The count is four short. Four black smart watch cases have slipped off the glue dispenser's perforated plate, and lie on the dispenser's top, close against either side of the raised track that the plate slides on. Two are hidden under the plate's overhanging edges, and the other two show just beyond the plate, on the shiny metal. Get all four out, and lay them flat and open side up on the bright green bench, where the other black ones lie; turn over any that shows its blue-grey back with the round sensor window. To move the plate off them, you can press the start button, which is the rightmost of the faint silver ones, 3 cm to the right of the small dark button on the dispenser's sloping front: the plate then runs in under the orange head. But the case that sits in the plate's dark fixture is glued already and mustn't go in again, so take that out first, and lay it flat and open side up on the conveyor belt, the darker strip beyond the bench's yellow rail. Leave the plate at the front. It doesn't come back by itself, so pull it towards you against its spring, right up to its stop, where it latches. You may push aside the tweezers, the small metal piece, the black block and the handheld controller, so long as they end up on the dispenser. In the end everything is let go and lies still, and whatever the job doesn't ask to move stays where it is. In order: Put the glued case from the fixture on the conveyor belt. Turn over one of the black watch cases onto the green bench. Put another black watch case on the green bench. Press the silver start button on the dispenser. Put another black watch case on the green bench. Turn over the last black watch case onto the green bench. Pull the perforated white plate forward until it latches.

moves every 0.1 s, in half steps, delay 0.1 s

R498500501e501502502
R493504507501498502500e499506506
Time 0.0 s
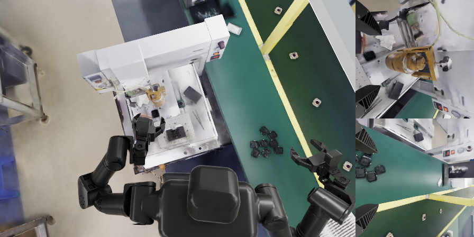C579 R634765276470558576594502535094e620768169 L468767308512559580599501484095e409769217

R484508516502496506500e499510513
R477510523503492508500e499516520
R471514532504490509500e499520527
R459516540505488514500e498524533
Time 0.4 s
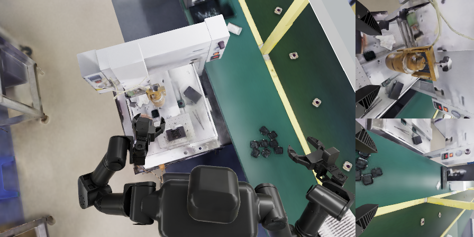C579 R629767280464555575591506540094e620771173 L468767308512559580599501484095e409769217

R451516545506486515500e498528540
R441516552506484515500e497530546
R429516555506482515500e497530553
R419516559506478515500e495530557
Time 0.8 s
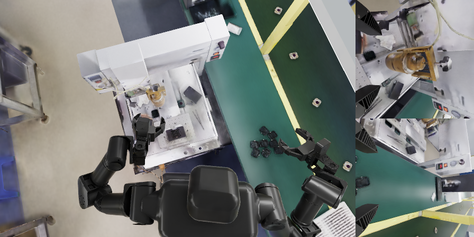C579 R617770290450548572585514550094e620777182 L468767308512559580599501484095e409769217

R409512562506476515500e495530564
R399510561506474515500e494528569
R389506561506470513500e492526573
R379504557505468511500e489524577
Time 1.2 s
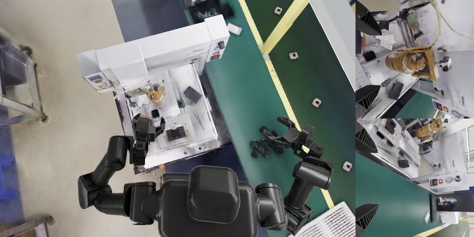C579 R597773302433539563573520566094e618782195 L468767308512559580599501484095e409769217

R368500551504466509500e489520580
R362496542504464507500e489514580
R358496533505464504500e487510581
R355496525506462501500e486506579
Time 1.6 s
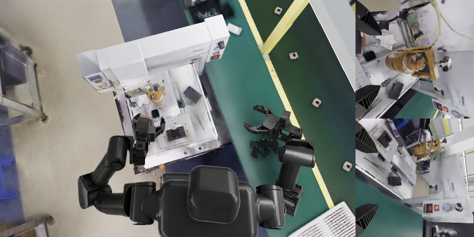C579 R570773311418534545554521582094e616785211 L468767308512559580599501484095e409769217

R354498516506462498500e484500581
R355502504506462494500e484496581
R360506493506462491500e485492578
R366510484507462488500e484486576
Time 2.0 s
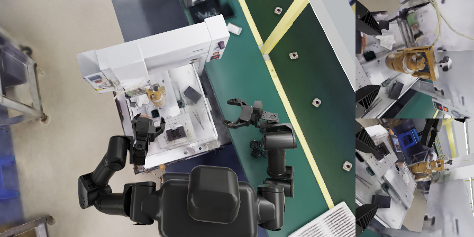C579 R540773312409536523530516594094e613785227 L468767308512559580599501484095e409769217

R376516477506464484500e484482573
R386522471507464481500e485480571
R399530465507466481500e486478565
R411536461508468480500e488476557
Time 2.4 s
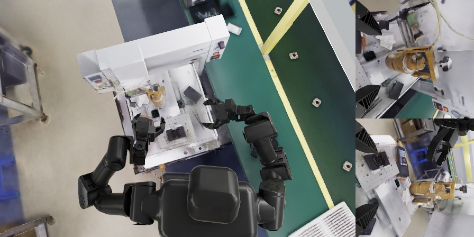C579 R517778307411546502507509599094e610781241 L468767308512559580599501484095e409769217

R425542461509470477500e488476554
R438546462509472477500e490474550
R450548461507474478500e491474544
R463550467507478478500e491474540
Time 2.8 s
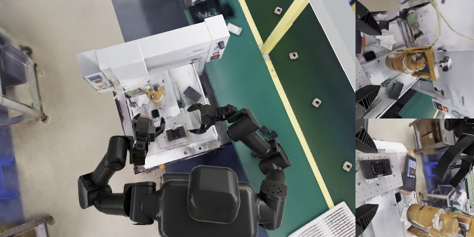C579 R504787299421560488488504599094e608776251 L468767308512559580599501484095e409769217

R475550474507482478500e493476536
R483546478508484480500e494478531
R490542482508486483500e496480527
R494536485506488484500e496482522
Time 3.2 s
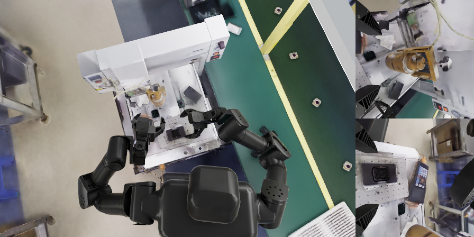C579 R500796293432571483476501597094e606772257 L468767308512559580599501484095e409769217

R499530491505490487500e497486517
R500522493503494491500e498490511
R499512496e499494506
R499504498e499498503
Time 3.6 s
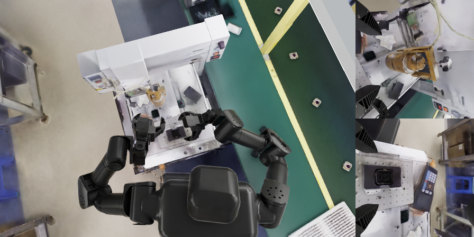C579 R500801292438576482472500596094e606770260 L468767308512559580599501484095e409769217

hold
hold
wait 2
R489502498500498500462
R478506493500498500462
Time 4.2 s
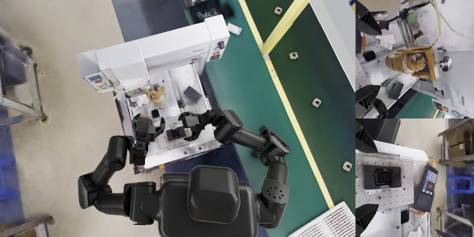C579 R499801292438576481472501596091e605770260 L468767308512559580599501484095e409769217

R474506491500500500466
R483516492500500500480
R487524495500500500494
R491526497
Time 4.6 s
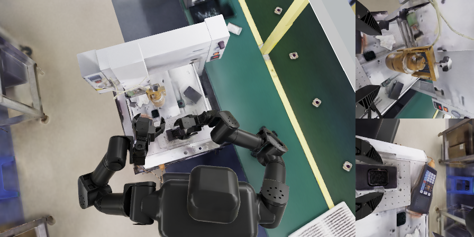C579 R496804291438576482472500596057e603771260 L468767308512559580599501484095e409769217

R489522495
R491522497
R492522496
R493518497
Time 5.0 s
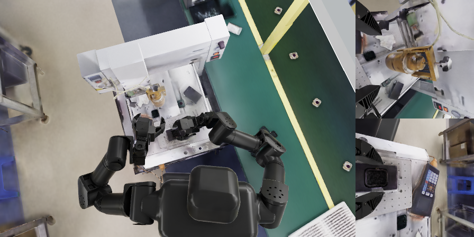C579 R494809290438576482472500596056e602772259 L468767308512559580599501484095e409769217

R494508499500500500460
R497502499500500500460
R497500499500500500460
R498500501500500500463
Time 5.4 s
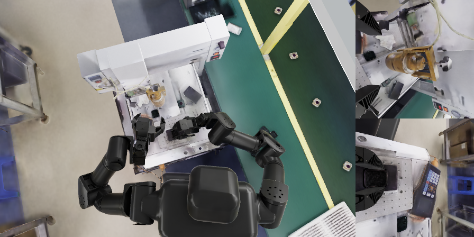C579 R494810290438576481472501596037e601773259 L468767308512559580599501484095e409769217

R498500501500500500463
R498500501500500500463
R500492500
R500482500
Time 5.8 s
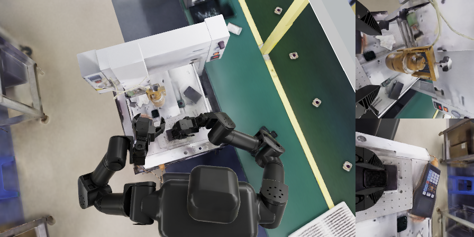C579 R494810290438577482472501596037e601772259 L468767308512559580599501484095e409769217

R503474501
R508470502
R512470504
R516472506
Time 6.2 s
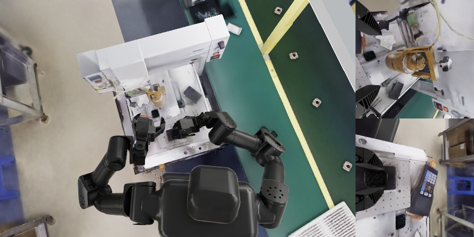C579 R495804290438576481472501596037e602771260 L468767308512559580599501484095e409769217

R512480504
R506490501
hold
hold
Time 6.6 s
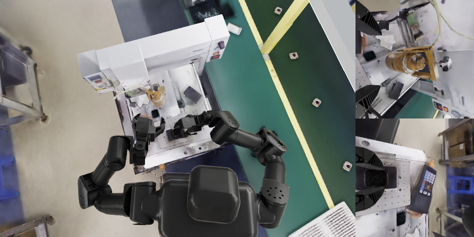C579 R496802291438576482472500596037e603770261 L468767308512559580599501484095e409769217

hold
R507500517500504500490e504500499
R527500569503520501490e509498499
R559500634506540501490e518494498
R600498691507558500490e525490498
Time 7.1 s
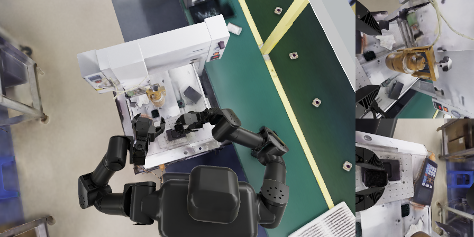C579 R501801304436576492485498599037e605769261 L468767308512559580599501484095e409769217

R651496727507570500490e529488497
R708492741507582500490e534486494
R766494733507592500490e540486492
R671498628503556501490e524492493
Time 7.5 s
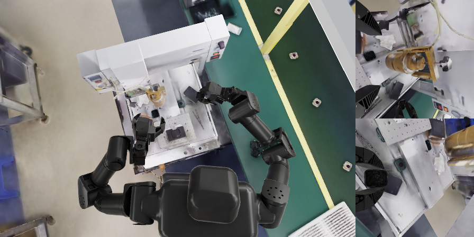C579 R541799352443575532541492591037e611767260 L468767308512559580599501484095e409769217

R697502606501556502490e526490492
R779504616501578504490e532486490
R721504577498560501490e528488491
R710510539497554502490e525490490
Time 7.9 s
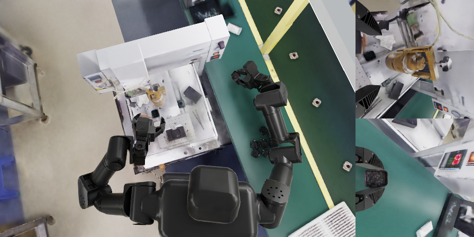C579 R586799371461575554575492565037e617764259 L468767308512559580599501484095e409769217

R769518526496570505490e530488487
R710516510498552504490e525490488
R676520485496544505490e521492488
R703530469494554506490e524490489
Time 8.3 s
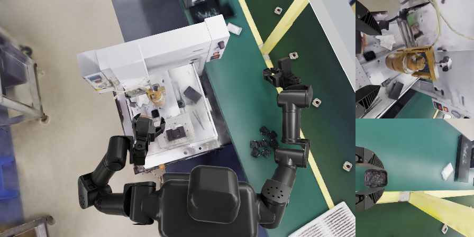C579 R626802374480575564594495534037e622762256 L468767308512559580599501484095e409769217

R723534448493558507490e529488485
R651530449494540509490e521492488
R585522465496524505490e512496492
R533510485498510501490e505498497
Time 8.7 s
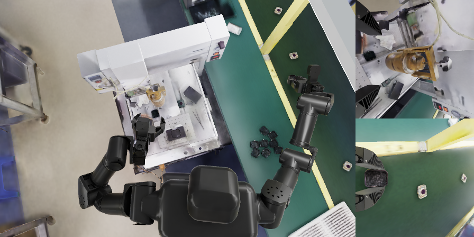C579 R660807366498577564600500503037e626760255 L468767308512559580599501484095e409769217

R505506497
R503504498
R503502498
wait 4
R501512502
R500520507
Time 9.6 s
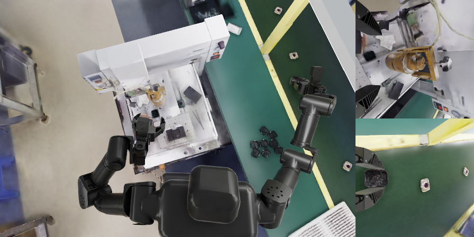C579 R662808365498577564600500502037e626760255 L468767308512559580599501484095e409769217

R497522509
R494518509
R497514507
R496512508
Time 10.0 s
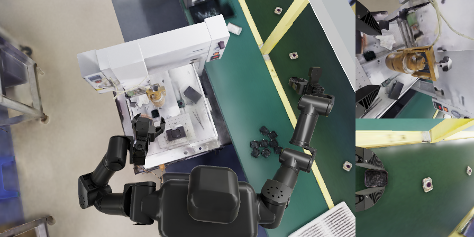C579 R661813366498577564600500502037e625760255 L468767308512559580599501484095e409769217

R496512508
R496508505500500500519
R497502502500500500519
R498498504500500500517
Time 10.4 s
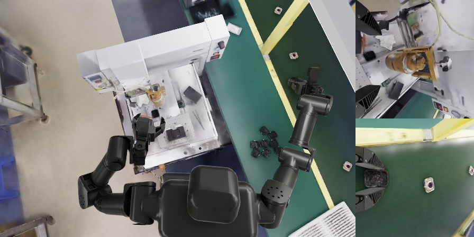C579 R661814367498577564600500502048e624760256 L468767308512559580599501484095e409769217

R497498502500500500508
R495498503
R495500503
hold
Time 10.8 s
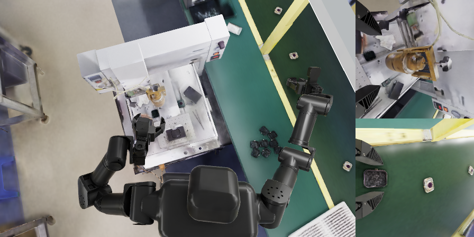C579 R661814367498577564600500502055e624760256 L468767308512559580599501484095e409769217

hold
R501488497
R500476493
R503478493
R503480493
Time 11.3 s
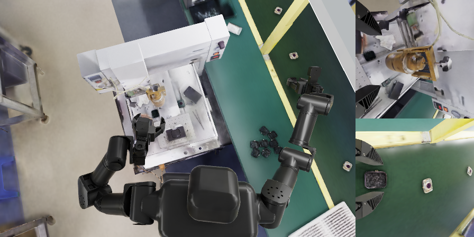C579 R661811367499577564600500502055e625760256 L468767308512559580599501484095e409769217

R500478490
R503480493
R502490496
hold
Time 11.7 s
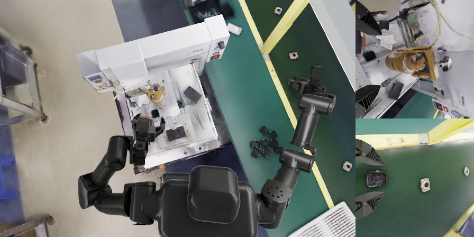C579 R661808365499577564600500502055e626760255 L468767308512559580599501484095e409769217

hold
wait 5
L504498502e502500503
L518496509502506496500e503504512
L539492519504512492500e508508523
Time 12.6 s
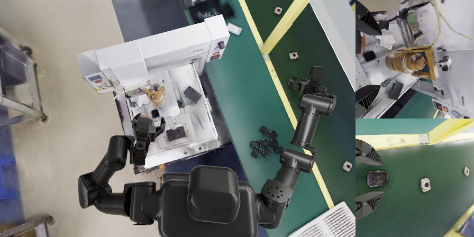C579 R661808365498577564600500502055e626760255 L470766309514558580598501482095e410769219

L557486527505516489500e513510537
L576478531508524487500e517510551
L593472534510530486500e523508562
L609466533510534486500e526504574
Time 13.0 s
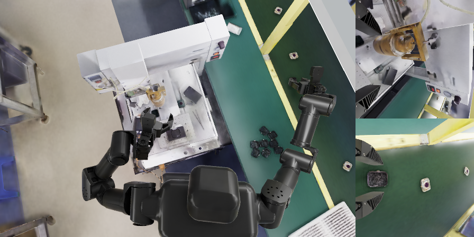C579 R661808365498577564600500502055e626760255 L485762315533552579594493466095e413770228

L621460529511538488500e528496585
L632456520512544492500e531488592
L639456510512548497500e534478597
L640458500514550500500e536468599
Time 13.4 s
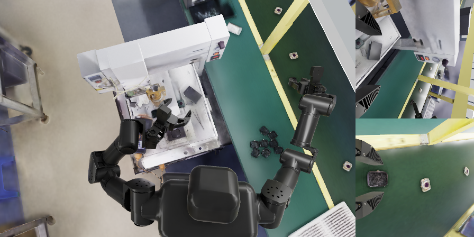C579 R661808365498577564600500502055e626760255 L512754319559543568578491438095e419768246

L636464488514550507500e536456596
L630474478513550513500e538444595
L619486473514550517500e539434590
L602500469513546523500e536424582
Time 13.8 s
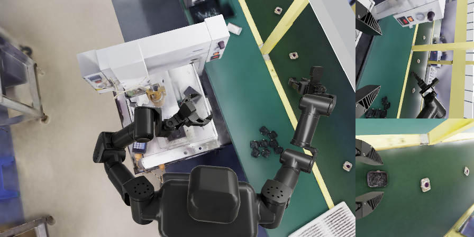C579 R661808365498577564600500502055e626760255 L539749314578542546550503413095e427758264

L584512470513542530500e536416575
L564522476512538533500e535412566
L545530484512534535500e530412552
L525536495512528535500e528412541
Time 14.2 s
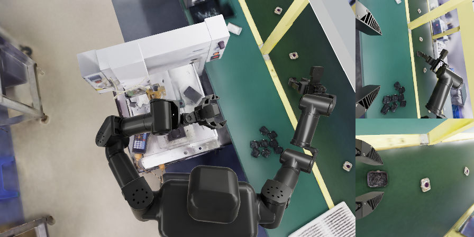C579 R661808365498577564600500502055e626760255 L553754309577557527521518404095e433742277

L509534503511522534500e524418532
L495532511510516532500e523424523
L488526515508510530500e521432517
L485520517507506524500e518444512
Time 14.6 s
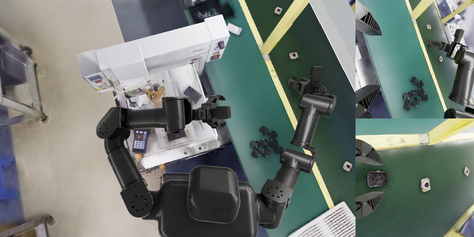C579 R661808365498577564600500502055e626760255 L553760310566572522503527404095e438727283

L488512515505504518500e512460507
L491508511502502511500e507476503
L498502504e503490501
hold
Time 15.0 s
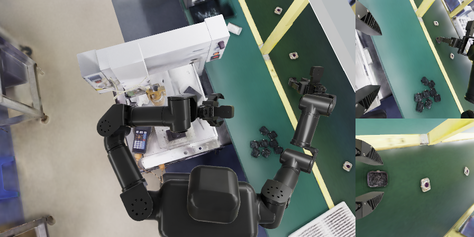C579 R661808365498577564600500502055e626760255 L552762311560577522498529404095e440721284

hold
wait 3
L495514511498498504500e503502501
L477552535492492513500e509510503
L449602564481484525500e519520507
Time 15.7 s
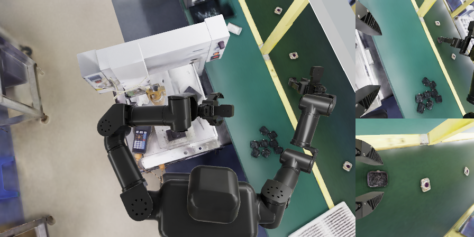C579 R661808365498577564600500502055e626760255 L550766315556580522499527404095e441722285

L417646580471478536500e527528508
L386670582468472546500e534534508
L360674568469466550500e537536509
L349658549470466549500e535536505
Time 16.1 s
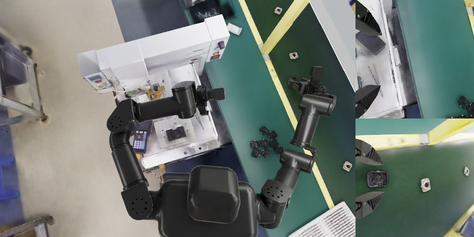C579 R661808365498577564600500502055e626760255 L528798331526596511513508401095e447727286

L354628534474468544500e531532503
L378592520480474535500e526526502
L423552508488484522500e516516502
L471520503497492509500e507506500
